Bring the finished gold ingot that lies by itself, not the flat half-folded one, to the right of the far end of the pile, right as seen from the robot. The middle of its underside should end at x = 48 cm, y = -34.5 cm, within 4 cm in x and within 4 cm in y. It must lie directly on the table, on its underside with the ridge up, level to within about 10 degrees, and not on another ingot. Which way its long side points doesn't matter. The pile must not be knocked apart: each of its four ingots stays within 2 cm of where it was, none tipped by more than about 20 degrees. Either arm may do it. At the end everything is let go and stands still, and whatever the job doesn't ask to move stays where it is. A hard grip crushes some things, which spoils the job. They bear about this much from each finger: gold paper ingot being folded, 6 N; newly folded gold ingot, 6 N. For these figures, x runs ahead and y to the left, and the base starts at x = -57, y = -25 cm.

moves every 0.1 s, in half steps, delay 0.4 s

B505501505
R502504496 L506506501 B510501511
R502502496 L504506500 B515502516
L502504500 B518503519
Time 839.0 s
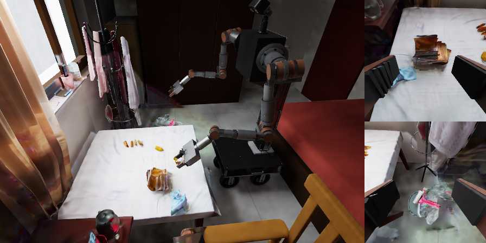C534 R465724695426567494490498599072e596679711 L488726465426567493491500600072e620679472 E500554

L504504498 B519504521
L504504498 B519504521
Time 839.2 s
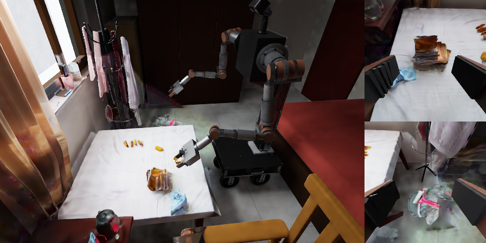C534 R465724695426567494490498599072e596679711 L488726465426567493491500600072e619679472 E500554

B519504521
B519504521
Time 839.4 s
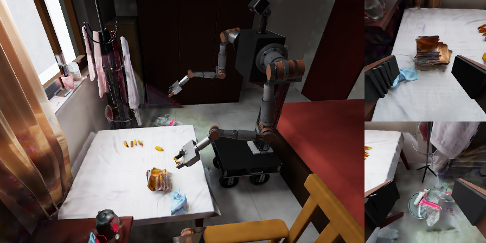C534 R462724692426567493488498599072e593679710 L488726462426567492489500599072e619679471 E500554

B519504521
B519504522
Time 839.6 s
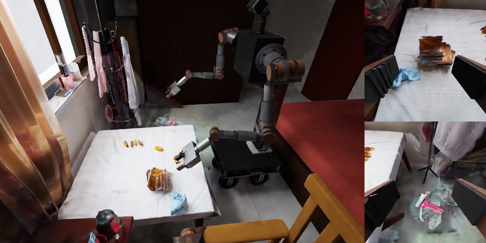C534 R458724688426567491486498599072e588679708 L488726459427567491487500599072e619679470 E500554

B520504522
B520504522
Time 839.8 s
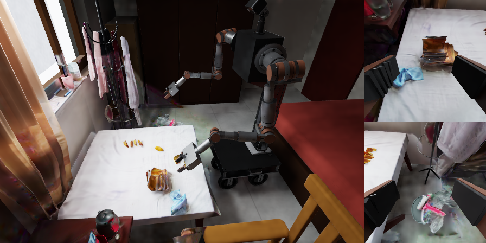C534 R454724683427567490484498599072e584679706 L488726455427567489485500599072e620679469 E500554

B520504521
B519504521
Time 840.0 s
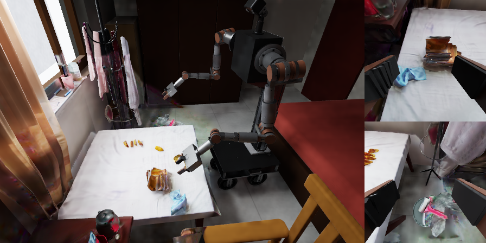C534 R450724679427567488483498598072e579679704 L489726451427567488483500599072e620679468 E500554

B519503521
B519503521
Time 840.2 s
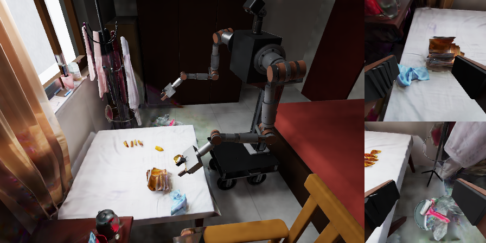C534 R446724674427567487481498598072e575679702 L489726448427567486481500598072e620679467 E500554

B519503522
B519504522
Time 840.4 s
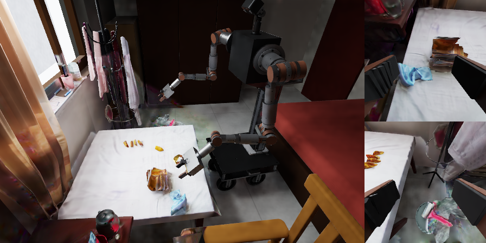C534 R442724670427567485479498598072e570679700 L490726444428567485479500598072e620679465 E500554

B519504521
B519504521
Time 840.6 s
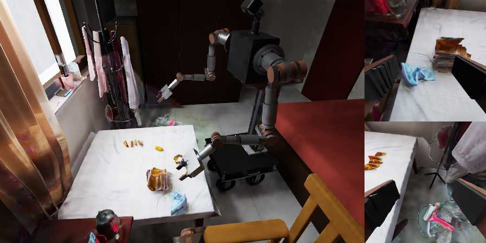C534 R438724665428567484477498597072e566679698 L491726440428567483478500597072e620679464 E500554

B520504521
B520504521
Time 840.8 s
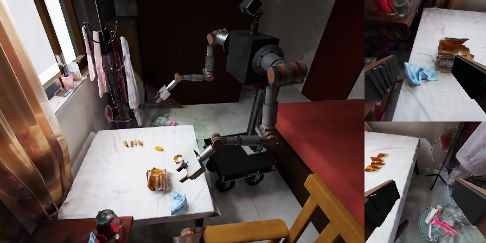C534 R435724661428567483475498597072e561679696 L491726437428567482476500597072e621679463 E500554

B520504522
B520504522
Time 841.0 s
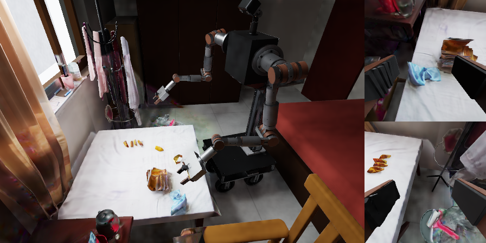C534 R431724656428567481473498596072e557679694 L492726433429567481474500597072e621679462 E500554

B519503522
B519503522
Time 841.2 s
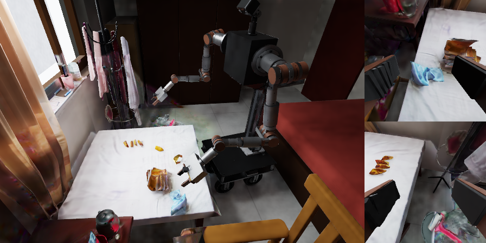C534 R428724651429567480471498596072e553679691 L493726430429567479472500596072e621679461 E500554

B519503521
B519504521
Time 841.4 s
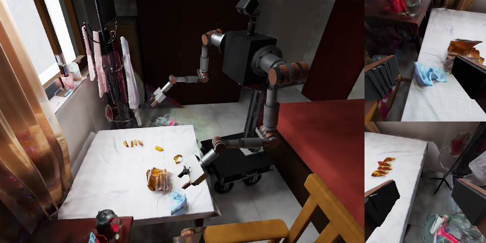C534 R424724646429567478469498595072e549679689 L494726426429567478470500595072e622679460 E500554

B520504521
B520504521
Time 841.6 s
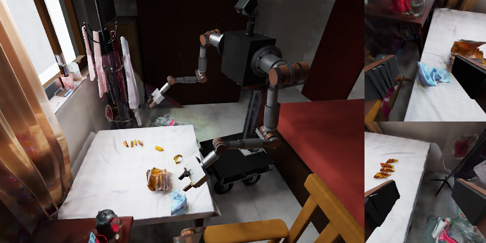C534 R421724641430567477467498594072e544679686 L495726422430567476468500595072e622679459 E500554

B520504521
B519504521
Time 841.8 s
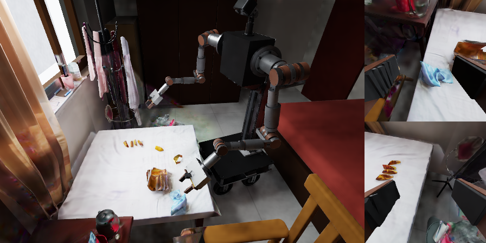C534 R418724636430567476465498594072e540679684 L496726419430567475466500594072e622679458 E500554

B519504522
B519503522
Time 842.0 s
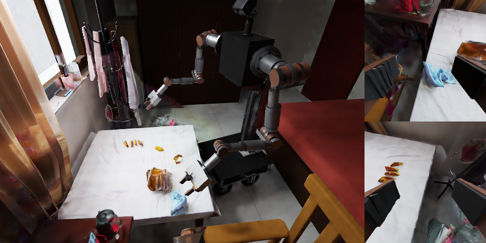C534 R415724631431567474464498593072e536679681 L497726415431567474464500593072e623679457 E500554

B519503522
B520503522
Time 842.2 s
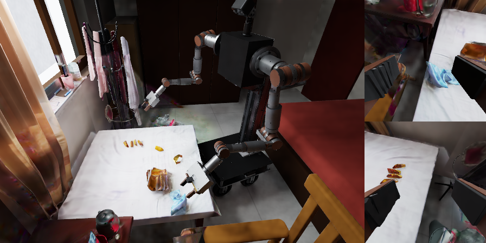C534 R412724626431567473462498592072e532679678 L498726412431567472463500593072e623679456 E500554

B520503521
B520504521
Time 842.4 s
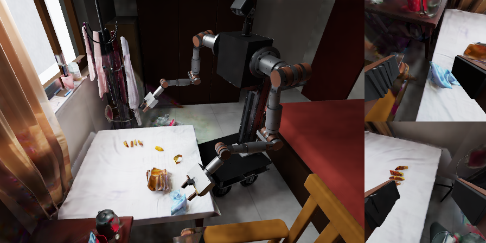C534 R409724620432567471460498592072e529679675 L500726408432567471461500592072e623679454 E500554

B519504521
B519504521
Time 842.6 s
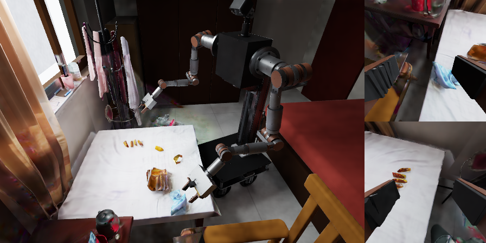C534 R406724615432567470458498591072e525679672 L501726405433567470459500591072e624679454 E500554

B519504521
B519503521
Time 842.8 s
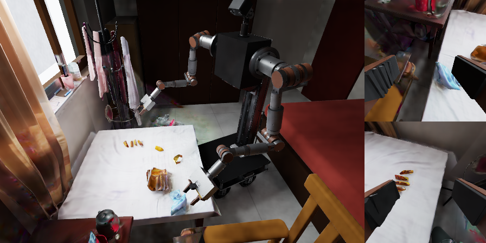C534 R403724610433567469456498590072e521679669 L503726401433567468457500590072e624679452 E500554

B520503521
B520503522
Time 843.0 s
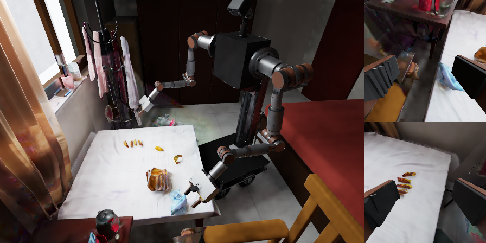C534 R401724604433567467455498589072e517679666 L504726398434567467455500590072e625679451 E500554

B520503522
B520504522
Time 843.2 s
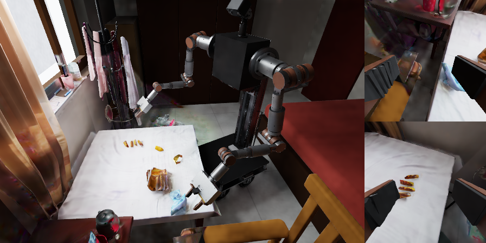C534 R398724599434567466453498588072e513679663 L506726394435567466454500589072e625679450 E500554

B519504522
B519504521
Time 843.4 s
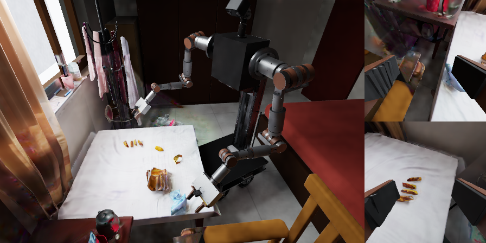C534 R396724593435567465451498587072e510679660 L507726391435567465452500588072e626679449 E500554

B519503521
B519503521
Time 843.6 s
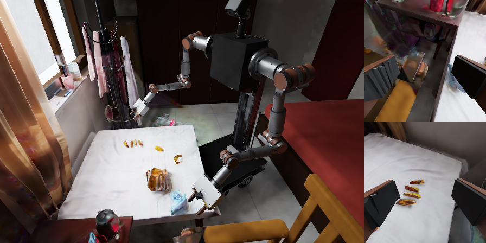C534 R394724588435567464449498586072e506679656 L509726388436567463450500587072e626679448 E500554

B520503521
B520503521
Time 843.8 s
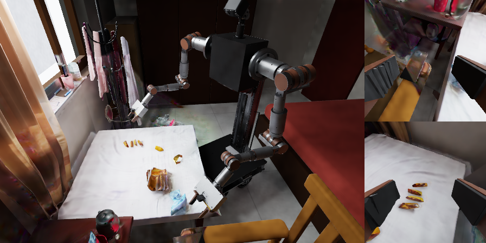C534 R392724582436567462448498585072e503679653 L511726384437567462449500586072e627679447 E500554

B520503521
B520503522
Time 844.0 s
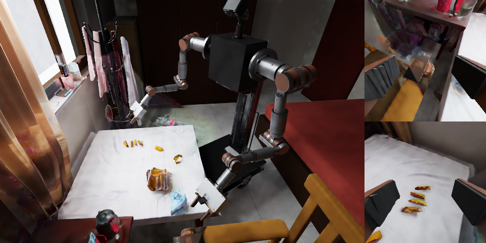C534 R390724576437567461446498584072e499679649 L513726381437567461447500585072e628679446 E500554

B519504522
B519504522
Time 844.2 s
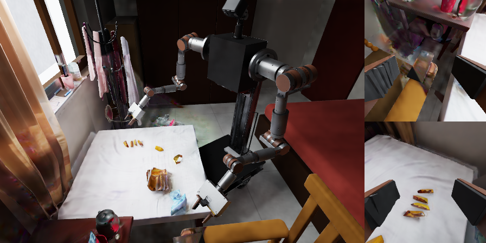C534 R388724571438567460444498583072e496679646 L515726378438567460445500584072e628679445 E500554

B515503516
B510501510
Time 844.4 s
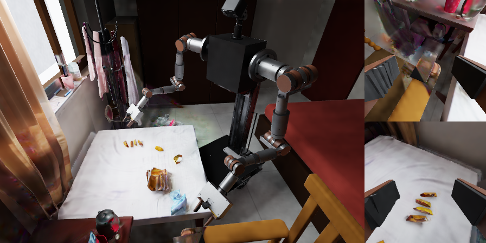C534 R386724565438567459443498582072e493679642 L516726375439567458444500583072e629679444 E500554

B505500505
hold
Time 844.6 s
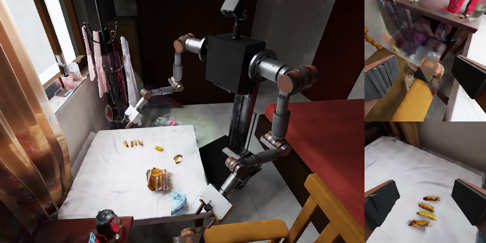C534 R384724559439567457441498581072e489679638 L519726371440567457442500581072e629679443 E500554

hold
hold
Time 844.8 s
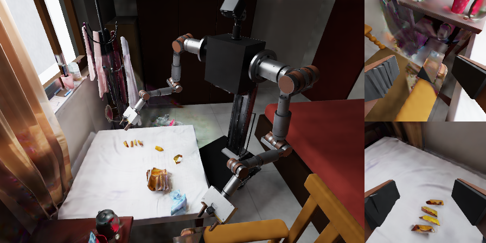C534 R383724554440567456440498580072e487679635 L521726369441567456441500580072e630679442 E500554

hold
R503504502500502497500e502500497
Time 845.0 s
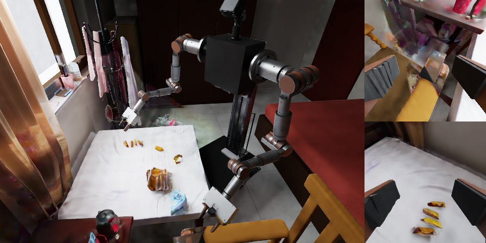C534 R382724552440567456439498579072e486679634 L522726368441567456440500580072e631679442 E500554

R509516504499508492500e507502490
R518532503496516485500e514502478
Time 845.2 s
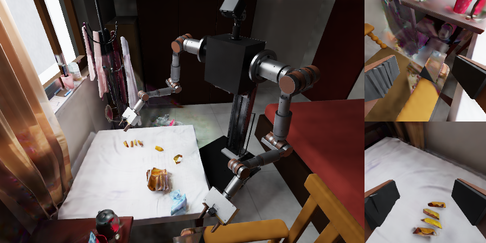C534 R382724552441567456439498579072e486679634 L522726368441567455440500580072e631679442 E500554

R529544505495524476500e521504466
R542556507494532468500e527504455
R551560506494536465500e531502449
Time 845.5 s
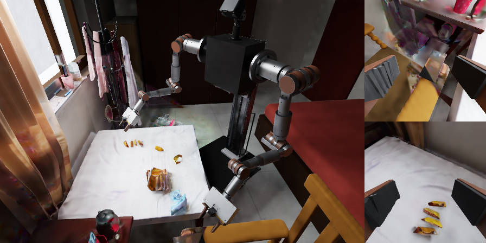C534 R383725552441568457440499580072e486679633 L522726368441567455440500580072e631679442 E500554

R565566504495542464500e536500442
R579568502496546459500e537496438
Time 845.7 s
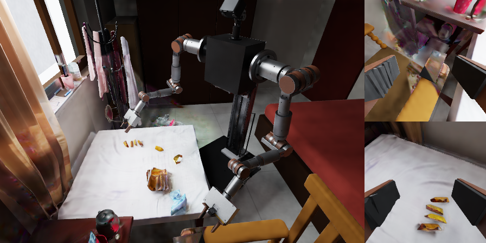C534 R386730553443572460446504584072e488680630 L522726368441567455440500580072e631679442 E500554

R587566501497548458500e537494435
R596560495499550459500e539490432
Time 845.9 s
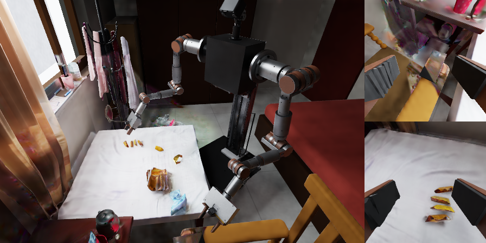C534 R390736554448578466459512590072e491680625 L522726368441567455440500580072e631679442 E500554

R603550493502548461500e538486436
R609544492505548464500e538484436
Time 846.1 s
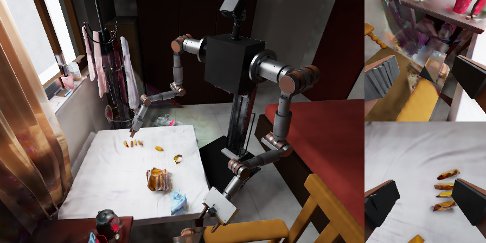C534 R398744555455585473477519596072e495680619 L522726368441567455440500580072e631679442 E500554

R607534488507546465500e536482439
R602524487509540469500e529480445
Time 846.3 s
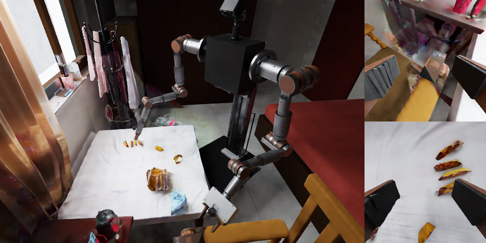C534 R408751555464591480499521598072e499679612 L522726368441567456440500580072e631679442 E500554

R587514488508534476500e527482455
R576508490507528480500e523484463
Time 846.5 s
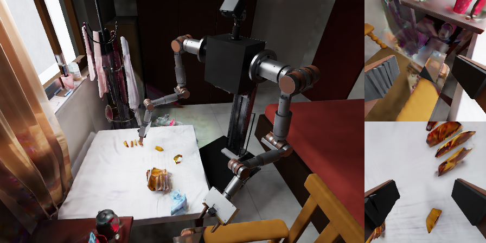C534 R419757555475596487521519596072e503678605 L522726368441567456440500580072e631679442 E500554

R556504492506520485500e516486472
R532502494504512491500e508492483
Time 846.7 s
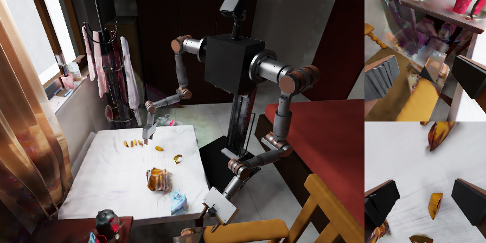C534 R431760554486599493539512591072e506676599 L522726368441567456440500580072e631679442 E500554

R511500496e503496492
hold
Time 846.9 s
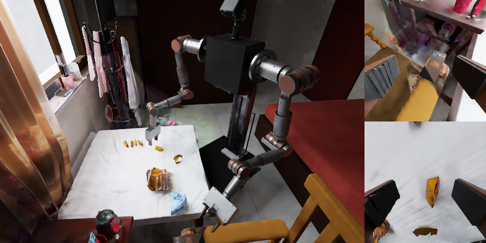C534 R440762553494600498551505586072e509674595 L522726368441567456440500580072e631679442 E500554

hold
hold
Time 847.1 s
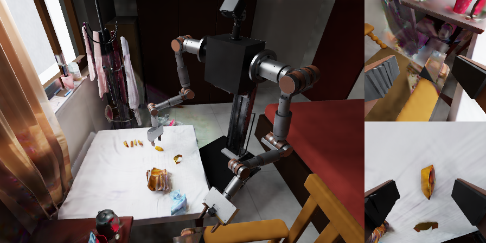C534 R445762553498600500556501583072e510673592 L522726368441567456440500580072e631679442 E500554

hold
R507510500500500500474
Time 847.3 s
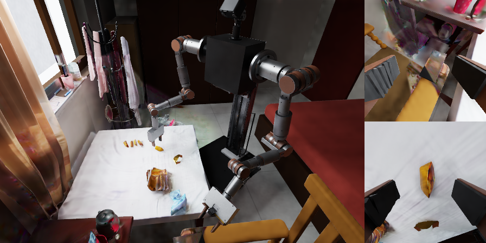C534 R446762552499600501557500582072e511673592 L522726368441567456440500580072e631679442 E500554

R514518498497502500473
R516518499498502499490e492514537
R512512501e479518544
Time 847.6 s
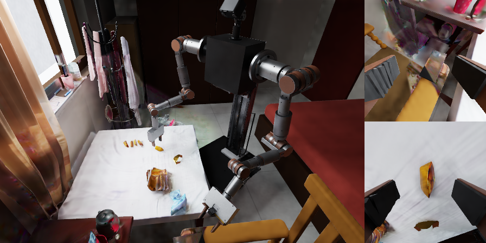C534 R446762552499600501557500582072e511673592 L522726368441567456440500580072e631679442 E500554

R503514502
R504516501
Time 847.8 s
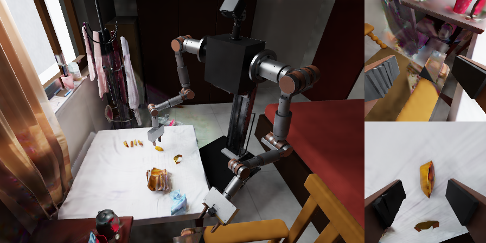C534 R446763552499600500558501582052e511673592 L522726368441567456440500580072e631679442 E500554

R506516499e484508528
R504514501e479512534
